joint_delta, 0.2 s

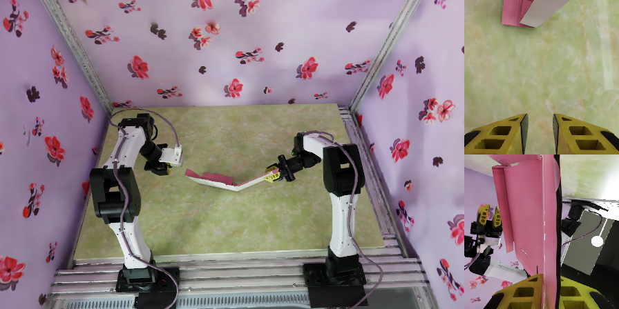R joints 7 131 91 -91 -74 30, 317 -99 124, -30 93 -21, -88 -36 -32, 2. L joints 1 111 94 -75 20 100, 358 256 124, -4 -34 -94, -99 14 -1, 21. Camera -150 43 986, 55 -2 -84, -3 -100 1

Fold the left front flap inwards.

R500494496498505503498 L500500500500500500501
